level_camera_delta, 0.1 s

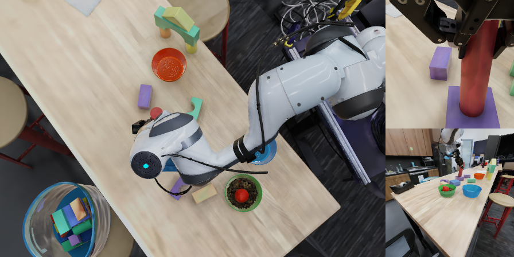R -105 1109 240, -1 88 48, 100 0 2, 36. Camera 1243, 0 98 19, 100 0 0

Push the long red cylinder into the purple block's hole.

R497503492509500500464
